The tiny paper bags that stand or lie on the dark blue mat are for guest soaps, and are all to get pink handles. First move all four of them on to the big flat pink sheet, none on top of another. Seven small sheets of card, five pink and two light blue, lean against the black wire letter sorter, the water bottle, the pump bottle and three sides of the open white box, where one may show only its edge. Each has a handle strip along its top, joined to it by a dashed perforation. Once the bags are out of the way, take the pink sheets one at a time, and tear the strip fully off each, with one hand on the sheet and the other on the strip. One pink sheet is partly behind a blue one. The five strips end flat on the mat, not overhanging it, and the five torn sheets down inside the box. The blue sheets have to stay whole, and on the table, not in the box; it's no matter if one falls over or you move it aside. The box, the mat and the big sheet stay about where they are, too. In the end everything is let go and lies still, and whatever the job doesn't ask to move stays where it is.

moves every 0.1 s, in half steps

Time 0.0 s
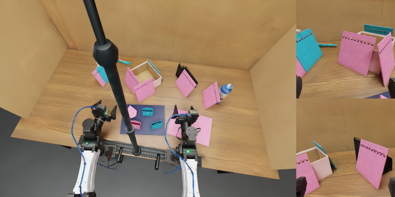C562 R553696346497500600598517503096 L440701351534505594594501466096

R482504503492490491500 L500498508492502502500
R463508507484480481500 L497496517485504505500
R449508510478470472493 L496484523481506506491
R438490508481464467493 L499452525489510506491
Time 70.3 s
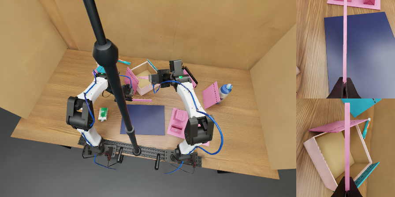C562 R511687390443565550493435576003 L477709362570569483481495402004

R496518574541482482498 L532560465480496520497
R493532569538480478498 L534560465480496520497
R491542567538478474498 L532560465480496520497
R488550564527482472498 L530562466482496520497
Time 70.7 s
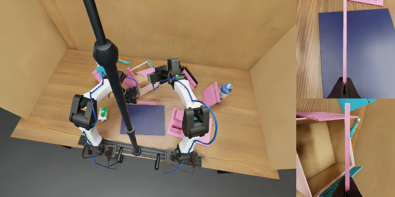C562 R509693402443560556479423560003 L483716361565574480481490402004

R483552558517484470498 L528562466483496520497
R475550558503490475498 L526564464484494522497
R472550556494496479498 L526564464484494522497
R474554556486500480498 L524566465484494522497
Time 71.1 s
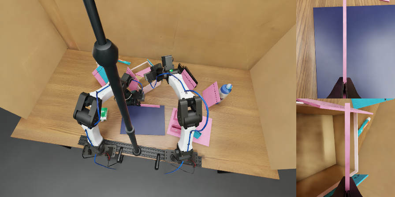C562 R504702410447567551465427559003 L489723360559578479483487402004

R476558556484502483498 L522566465484494522497
R478558553485502485498 L516566468484494522497
R483558546487502486498 L512564469486494521497
R488544533492502489498 L505552473489494518497
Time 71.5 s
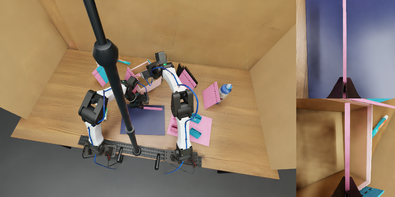C562 R500712418452576543460437567003 L494731359554581477486482403004

R491536526494502489498 L501550473491494514497
R492530522494502491498 L497550474492496512497
R492530522495502493498 L494554471490498510497
R495532517495502493498 L494550469490500510497
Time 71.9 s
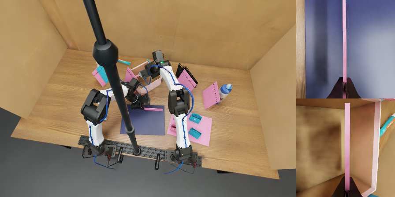C562 R498717421455580540457442569003 L494736359552583478488482402004

R496530513495502495498 L494542469491500508497
R498524511497502495498 L494536469491500508497
R498520509 L494534469491500508497
R498520511 L494536471491500508497
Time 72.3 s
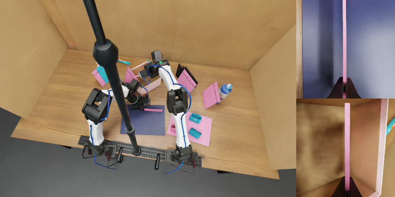C562 R498720423457581539457443570003 L494738359552583478489481402004

R498524511 L494538469491500508497
R498524509497502496498 L494534469491500506497
R499518504 L494528469491502506497
R498512502 L494522469491502506497
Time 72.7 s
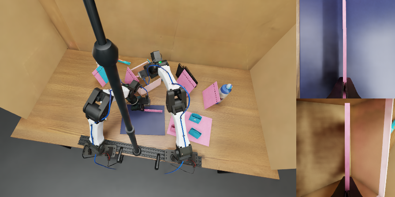C562 R497722423457582538456444571003 L494741359551583478489481402004

R500508502 L494520471493502505497
R500508502 L494518471493502505497
R500508502 L494518471493502505497
R500508502 L497514476495500505497
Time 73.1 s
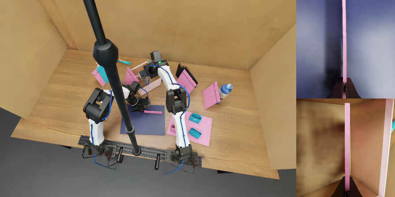C562 R497722424458582538456445571003 L494742357550583476488479403004

R500506502498500500534 L497508486496500503527
R500502502498500500533 L499504494498498502527
R500500500500500500520 L500500500500498500517
hold
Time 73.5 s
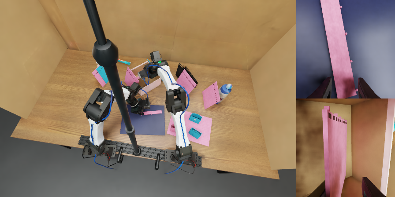C562 R497723424458583538456445571035 L494743356549583475489477403030

hold
hold
R509476486505500505500 L504472507509500496500
R515452475512500508500 L509444515516500491500
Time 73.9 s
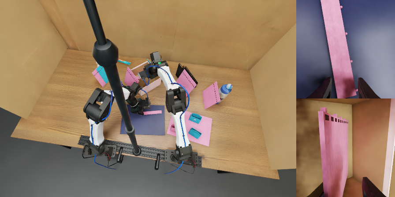C562 R497725423458583538456445571036 L494743356549583476489478403030

R523420461514500511500 L504428520518500486500
R526378464523500516500 L500420522515500483500
R519378470512510520500 L490428520509500482500
R520406476496522521500 L485432519506502478500
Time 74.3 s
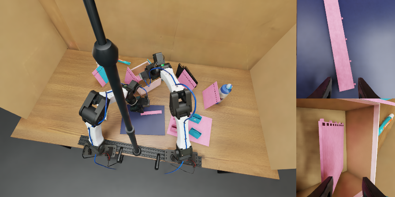C562 R499713418454577544460438567036 L493736357553582479489482402030

R515442475480532524500 L480428524508502476505
R512462469472538524500 L482422524511502473505
R511460465471540526500 L483420526513502473500
R509452464472542526500 L480422524511502473500
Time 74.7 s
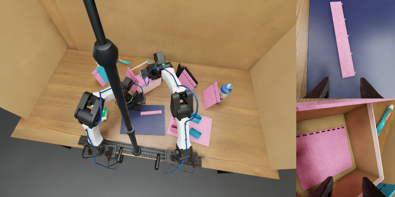C562 R500711414455579541478446581036 L488729359559578480490483402034

R509450462472544526500 L478426521509502474500
R509454462472544526500 L478424523513502471500
R506458458470544524506 L479422527515502471505
R502462457470544524506 L478420525515502473505
